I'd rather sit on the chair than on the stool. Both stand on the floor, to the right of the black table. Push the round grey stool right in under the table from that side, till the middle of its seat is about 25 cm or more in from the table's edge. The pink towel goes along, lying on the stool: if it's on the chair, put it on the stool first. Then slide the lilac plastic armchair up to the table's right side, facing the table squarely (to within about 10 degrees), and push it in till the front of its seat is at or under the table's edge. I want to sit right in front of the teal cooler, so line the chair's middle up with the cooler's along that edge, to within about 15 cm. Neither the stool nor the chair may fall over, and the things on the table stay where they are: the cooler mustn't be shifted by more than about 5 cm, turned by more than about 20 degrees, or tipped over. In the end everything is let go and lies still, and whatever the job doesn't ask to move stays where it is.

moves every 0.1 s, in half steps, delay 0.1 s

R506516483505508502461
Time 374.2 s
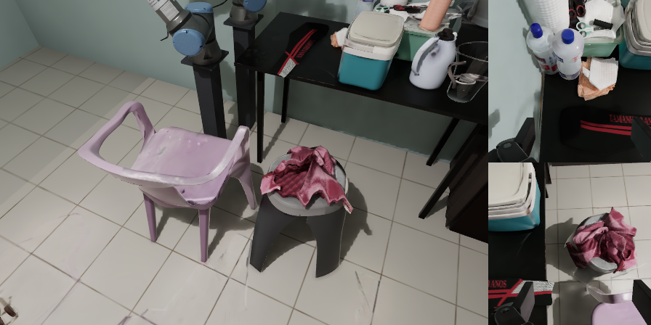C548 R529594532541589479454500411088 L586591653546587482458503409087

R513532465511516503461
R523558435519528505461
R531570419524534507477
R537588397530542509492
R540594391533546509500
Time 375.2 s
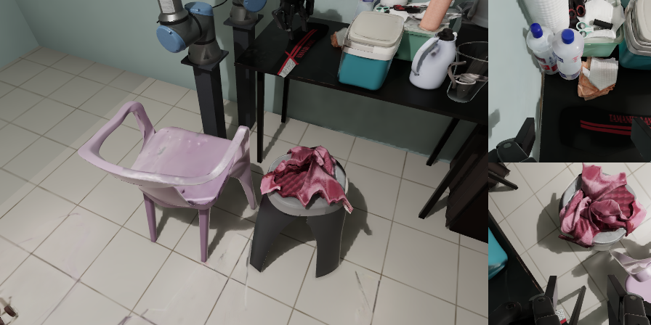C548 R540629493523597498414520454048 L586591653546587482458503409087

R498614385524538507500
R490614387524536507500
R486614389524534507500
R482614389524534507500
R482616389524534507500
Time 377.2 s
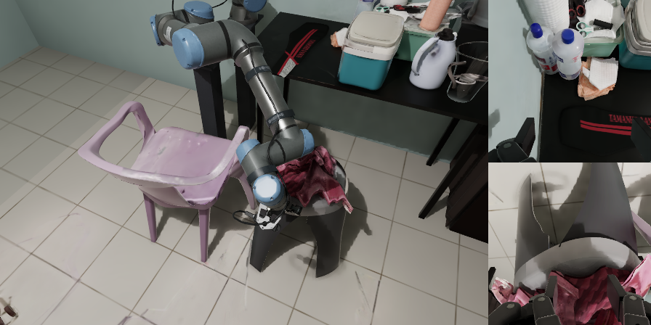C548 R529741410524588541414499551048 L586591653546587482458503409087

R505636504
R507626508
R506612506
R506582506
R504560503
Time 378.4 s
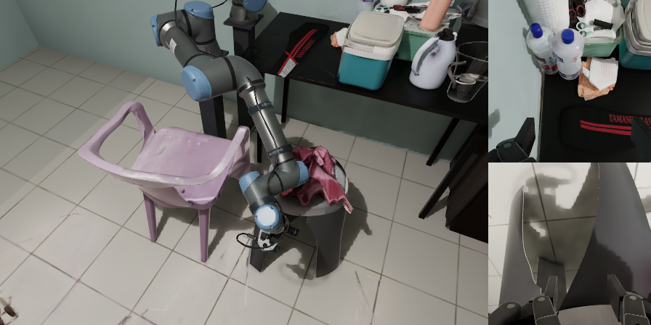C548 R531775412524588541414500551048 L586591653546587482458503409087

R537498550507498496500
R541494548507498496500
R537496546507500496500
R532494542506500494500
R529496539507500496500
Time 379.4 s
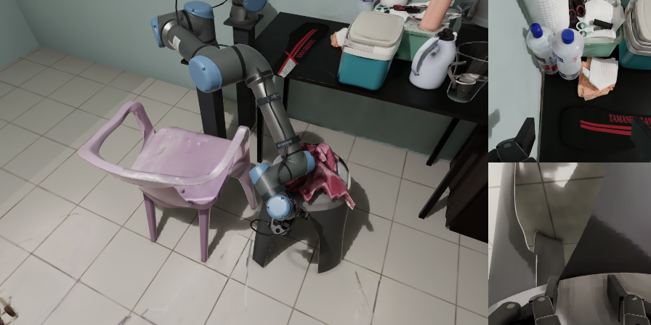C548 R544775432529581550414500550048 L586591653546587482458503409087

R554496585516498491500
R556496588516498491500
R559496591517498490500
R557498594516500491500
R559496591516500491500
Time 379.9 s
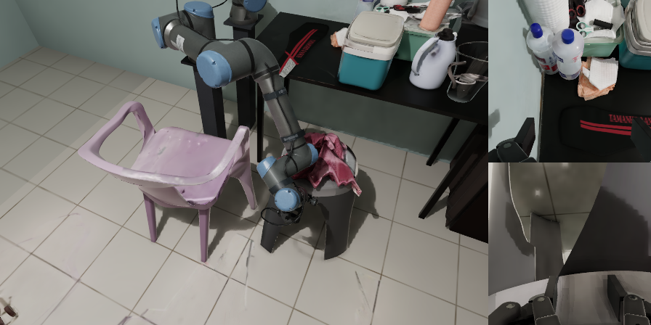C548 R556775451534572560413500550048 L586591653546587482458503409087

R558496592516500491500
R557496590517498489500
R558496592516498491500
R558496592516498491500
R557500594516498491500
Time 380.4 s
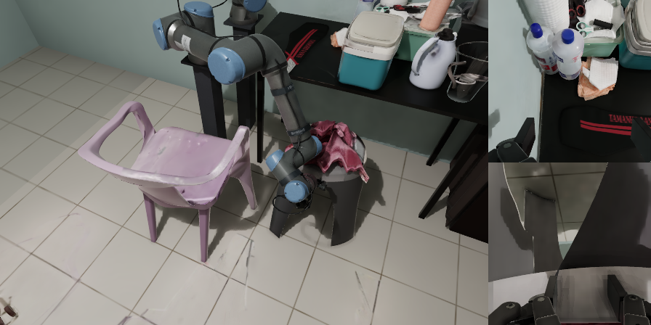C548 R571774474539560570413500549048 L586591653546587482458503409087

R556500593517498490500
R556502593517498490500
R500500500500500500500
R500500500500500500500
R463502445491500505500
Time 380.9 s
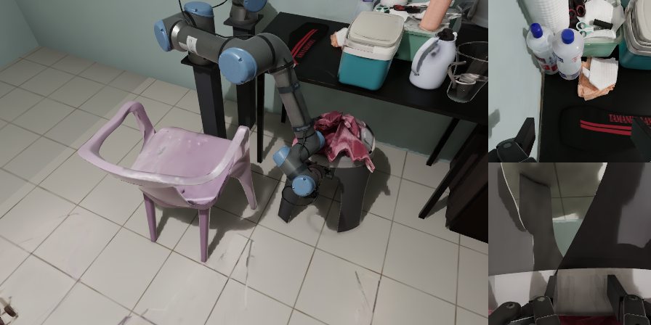C548 R577773485541554574413500548048 L586591653546587482458503409087

R479500470
R497498490
hold
hold
hold
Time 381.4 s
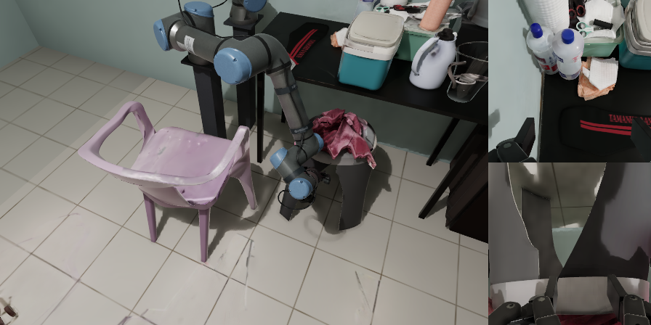C548 R574773480540556572412500548048 L586591653546587482458503409087

hold
hold
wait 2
R516498512503500498500
R532498525509498495500
R545498537514498492500
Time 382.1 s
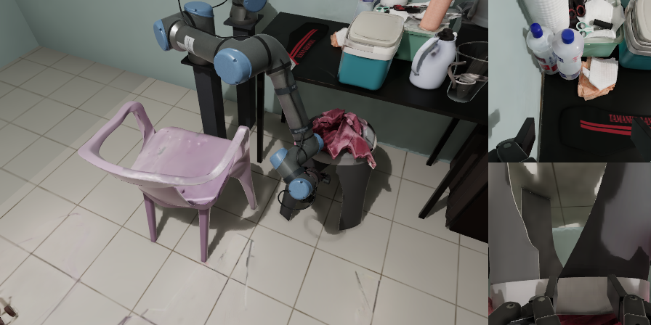C548 R575773481540555573412500548048 L586591653546587482458503409087

R546498538514496492500
R538498536512498493500
R531498535510498494500
R523500533509500495500
R522498536507500496500
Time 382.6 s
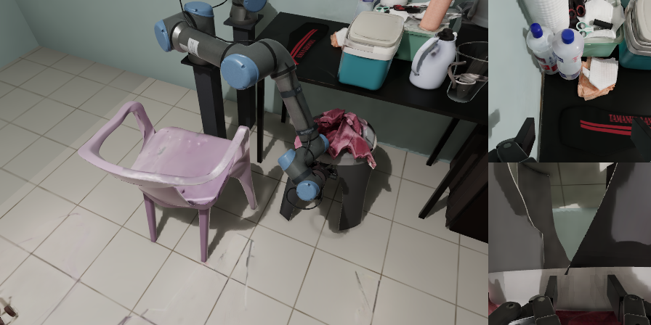C548 R584773489542546579412500547048 L586591653546587482458503409087

R523498538505500497500
R522498540506500499500
R525498541507498496500
R522500543507498496500
R522500545505498497500
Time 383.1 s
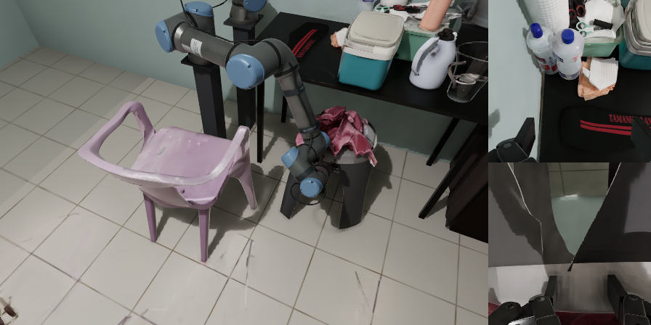C548 R589773497542541581411500546048 L586591653546587482458503409087

R523498542505500497500
R523498542505500497500
R523498542507500496500
R522500545506500499500
R522500545506500499500
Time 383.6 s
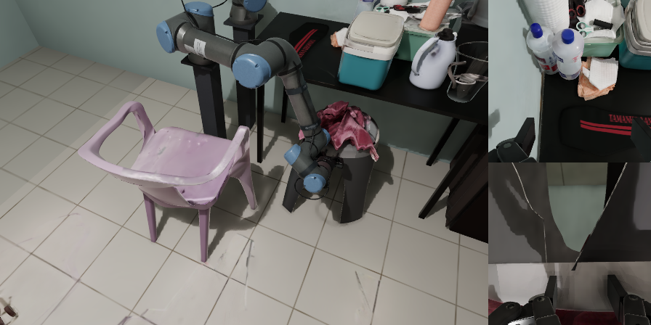C548 R594772507543535583411500546048 L586591653546587482458503409087

R522500543505500497500
R523498542505500497500
R523498542505498497500
R522500545506498499500
R522500543
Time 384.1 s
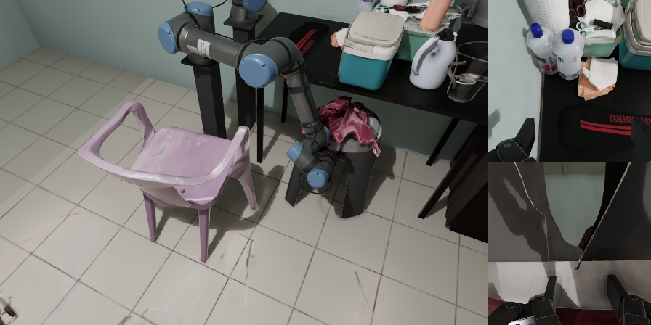C548 R599772515544532584411500546048 L586591653546587482458503409087

R523498542503500498500
R523498542503498498500
R522500545
R522500543503498498500
R522500543
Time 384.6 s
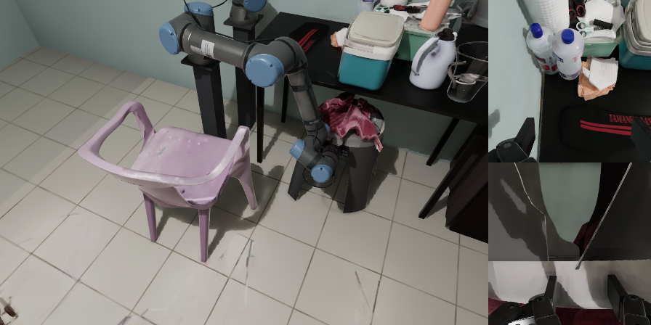C548 R604772524543529585411500545048 L586591653546587482458503409087

R523500542505500497500
R524498544
R522498543504498500500
R522498543503498498500
R522500543
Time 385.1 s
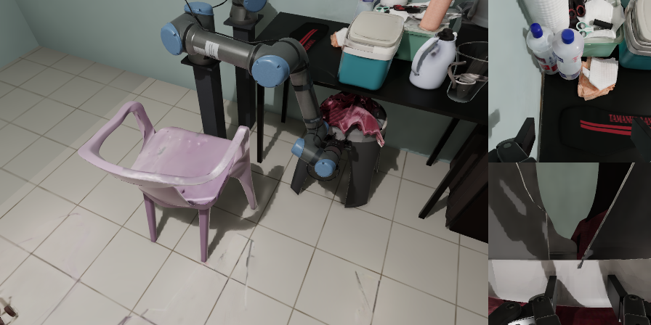C548 R609772533543526586410500545048 L586591653546587482458503409087

R523500542503500498500
R522498540504498500500
R520498537
R513498523
R506498510
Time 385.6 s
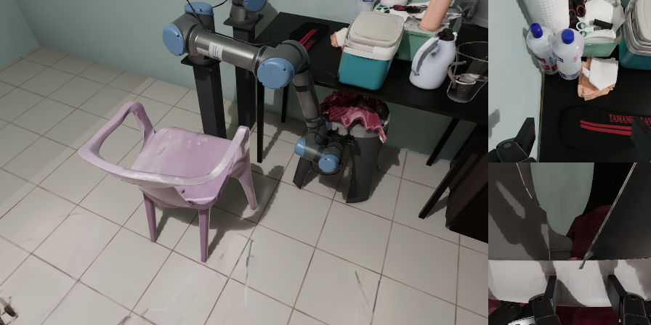C548 R614772542543523587410500544048 L586591653546587482458503409087

hold
hold
hold
R489498481497500499539
R479498462496500500539
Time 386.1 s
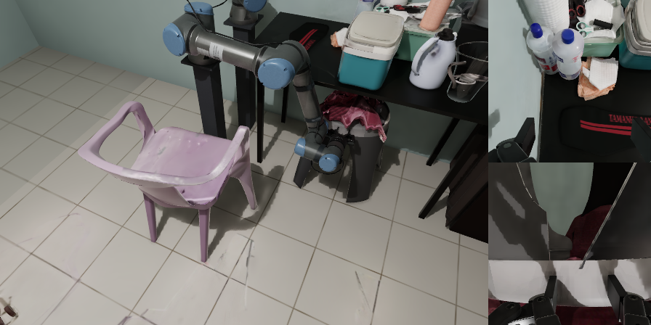C548 R614772542542523588410500544048 L586591653546587482458503409087

R458498425490500503539
R450496406490500506526
R438494384485500506514
R435492378485500506500
R427484376483500507500
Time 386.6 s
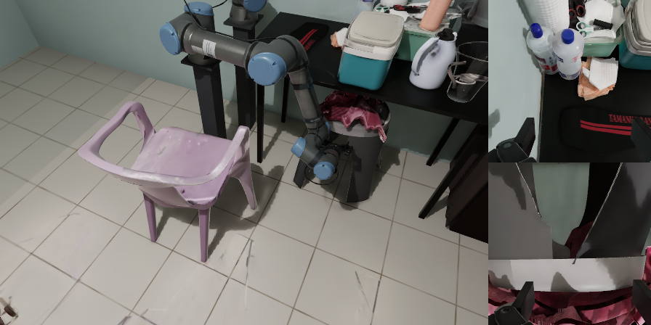C548 R603772524541532585410500544087 L586591653546587482458503409087

R422476381483500507500
R412460386475498509500
R406450392470498512500
R398432403464498513500
R396424411464498513500
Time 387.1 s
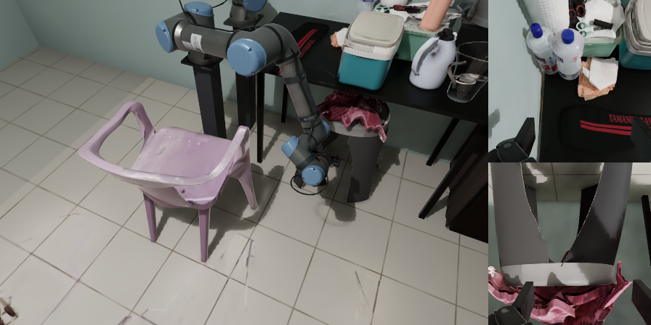C548 R583765498537550578409501542087 L586591653546587482458503409087

R391414419461496512500
R393412422462496514500
R390410426461496512500
R390410426464496513500
R387412428463496511500
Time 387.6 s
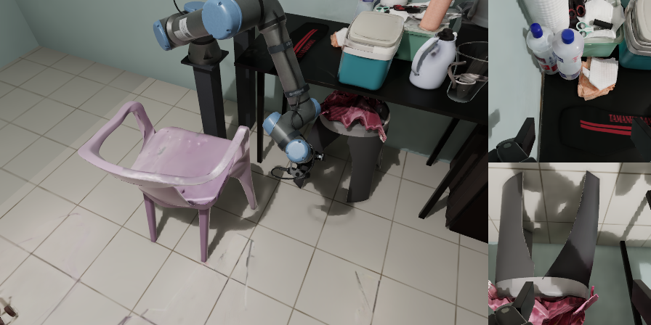C548 R556744478527576558408503539087 L586591653546587482458503409087

R386414431462496514500
R380416436463492511500
R378416437465488510500
R374418442471470502500
R371420445477454496500
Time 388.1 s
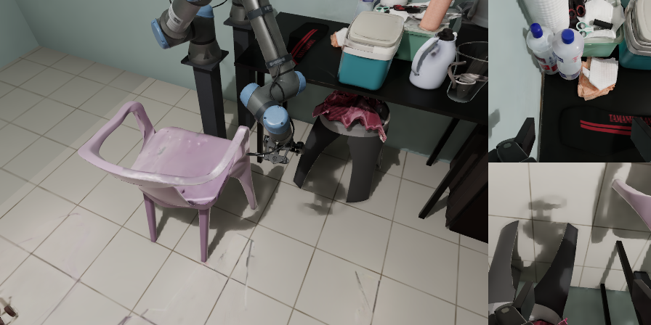C548 R531727465517591539405505531087 L586591653546587482458503409087

R366424453483442494500
R364426457483444494500
R363430459481444495500
R361430460481444495500
R361432463484442495500
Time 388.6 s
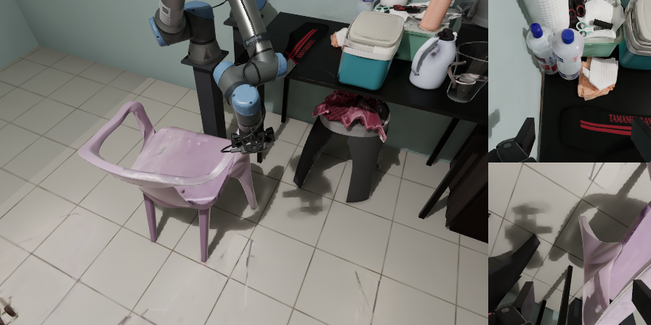C548 R500710454507595529401511487087 L586591653546587482458503409087

R359430464484442495500
R361432463484442495500
R361432463481442495500
R362432465483444494500
R362430465481444495500
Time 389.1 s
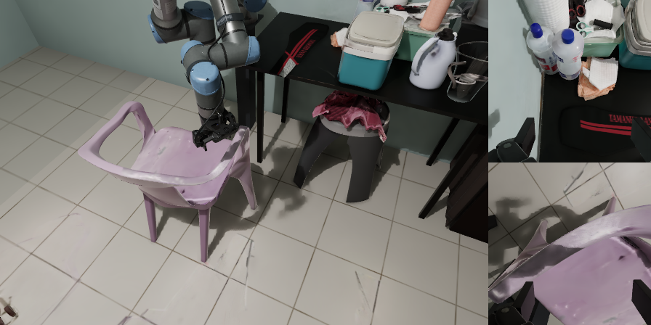C548 R465693445499599516422509439087 L586591653546587482458503409087

R361432463481444495500
R360436461481442495500
R355450461484446495500
R351460459485452494500
R347480459492472498500
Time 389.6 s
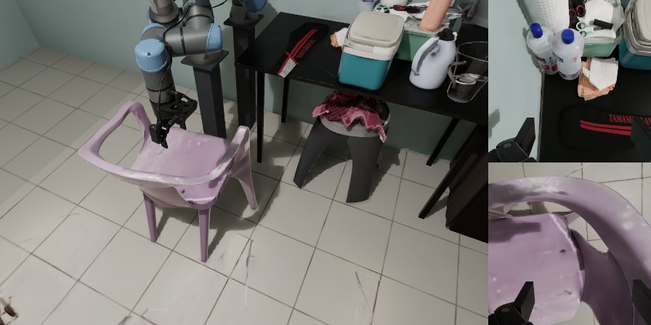C548 R433680436500600502455502411087 L586591653546587482458503409087

R347492459496490497500
R353510462
R354516464
R378520469
R394518474
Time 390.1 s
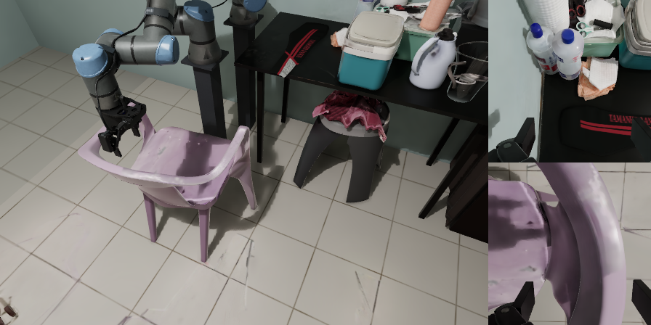C548 R403681428501600500459501409087 L586591653546587482458503409087

R429512482
R445510487
R474504494
R487502498
hold
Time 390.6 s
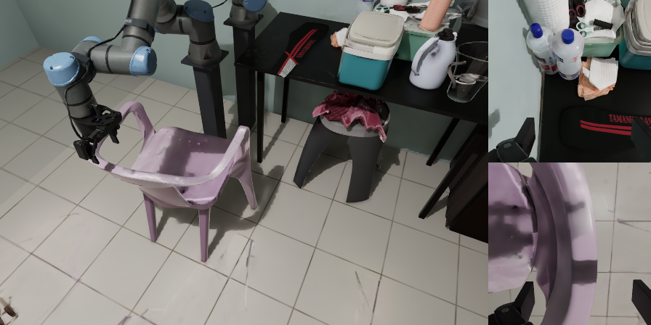C548 R389683424501600501459501409087 L586591653546587482458503409087

hold
R517502511502508499500
R535504522503518496500
R568510540504534491500
R583510547504544486500
R602514560506552485500
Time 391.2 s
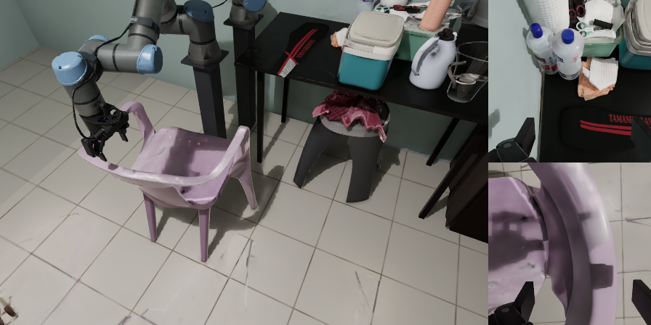C548 R396685429505600502447504415087 L586591653546587482458503409087

R607514562506556485500
R614514565507558484500
R614514565506558483500
R612514566506558483500
R612514566505558484500
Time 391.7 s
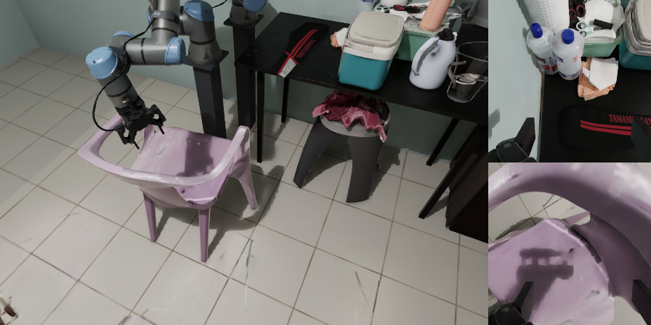C548 R424689445520598502415518451087 L586591653546587482458503409087

R613514563507560484500
R614516565506558483500
R614522565506558483500
R616530569506558483500
R612540566507550487500
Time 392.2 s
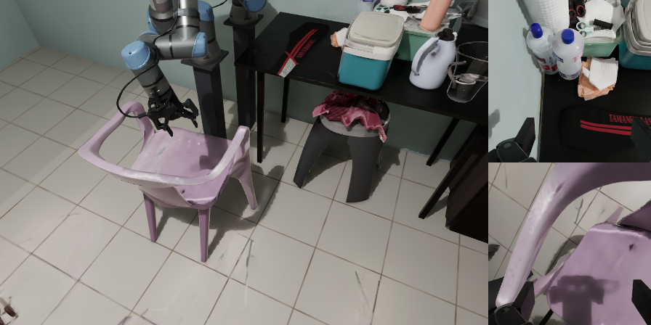C548 R447693459531595496405531492087 L586591653546587482458503409087

R608548563505540488500
R601556558504532491500
R599564559504532491500
R586560553503528494500
R577556549503524494500
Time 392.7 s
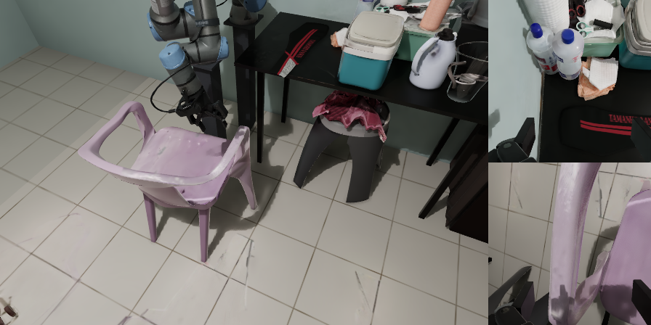C548 R473707474537592488411539524087 L586591653546587482458503409087

R556540535502516495500
R542530527503512496500
R518512513502506499500
R507506505
hold
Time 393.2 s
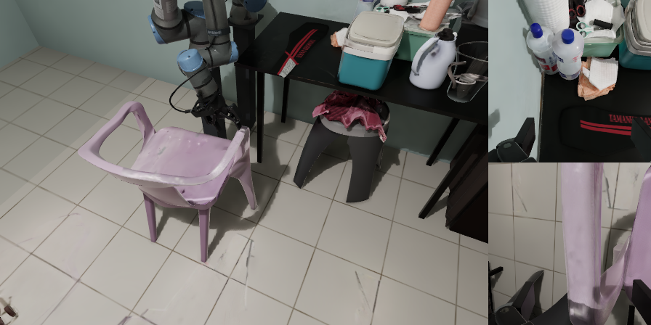C548 R482713479538591486414540532087 L586591653546587482458503409087

hold
hold
R505522497500498500487
R511544496500496500487
R518564492500496500488
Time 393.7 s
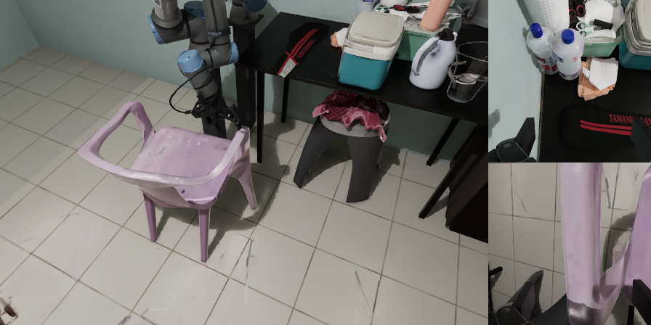C548 R483716479538592486414540532075 L586591653546587482458503409087

R521566493
R523562492
R524556494
R521546493
R518542495
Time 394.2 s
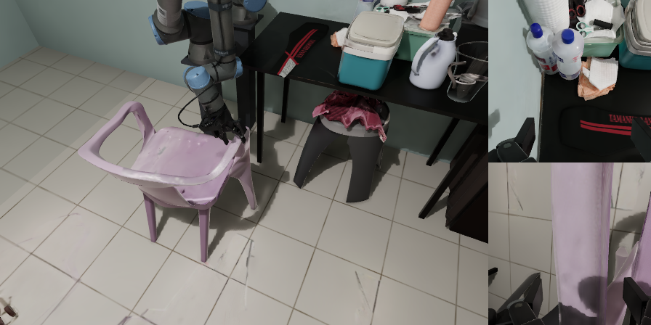C548 R488730477538591487414540531074 L586591653546587482458503409087

R510524497
R504510500
hold
hold
R500498500500498500460
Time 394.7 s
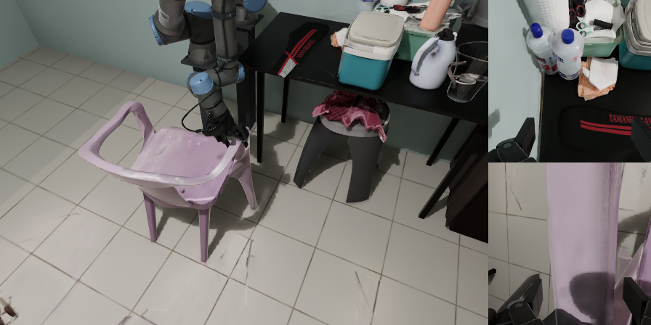C548 R489733477538591487414540531074 L586591653546587482458503409087

R500498500500498500460
R500500500500500500460
R500500500499500498460
R502500499499500498460
R500500500500500500460
